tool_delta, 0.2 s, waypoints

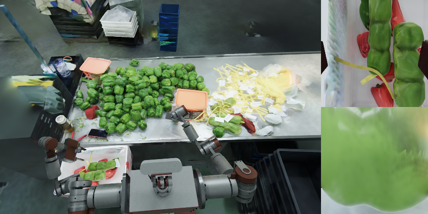R 98 1315 775, 9 90 42, 97 2 -23, 64. L -605 1229 428, 44 90 4, 7 1 -100, 72. Camera 1368, -2 82 57, 100 3 0

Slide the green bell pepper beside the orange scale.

R499504500499499501460 L500500500500500500499
